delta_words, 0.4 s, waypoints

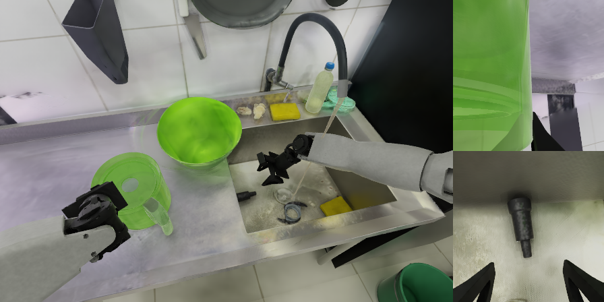R 148 747 456, -59 80 -9, -17 -2 99, 62. L -314 500 244, -54 63 56, -74 -4 -67, 7. Base. Head -12 52. Camera 652, 1 79 61, 100 -1 0

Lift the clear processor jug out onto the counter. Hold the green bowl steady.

R down 15 away 3 ccw 4 tipright 1 open 1 L right 1 down 5 near 4 tipnear 1 close 7 B500500500
